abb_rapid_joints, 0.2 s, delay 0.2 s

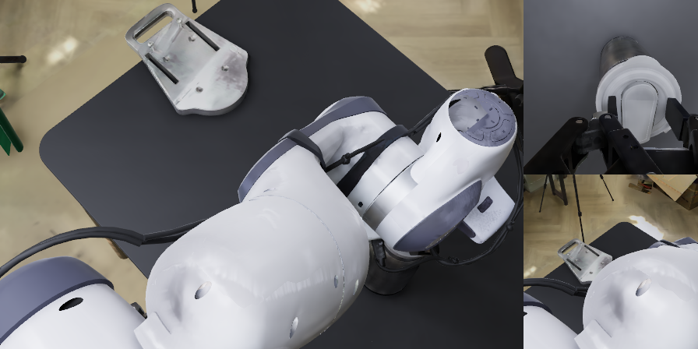R joints 8 11 -6 -123 3 134 42, 563 25 254, 0 0 -100, 67 75 0, 51. Camera 199 -67 1169, 25 29 -92, 76 -65 0
MoveAbsJ [8.2,11.4,-6.0,-123.0,2.6,134.4,41.8], vmax, fine, tool0;
g_MoveTo 50.6;

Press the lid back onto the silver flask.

MoveAbsJ [8.2,6.9,-6.1,-119.8,1.9,126.6,42.2], vmax, fine, tool0;
g_MoveTo 88.2;
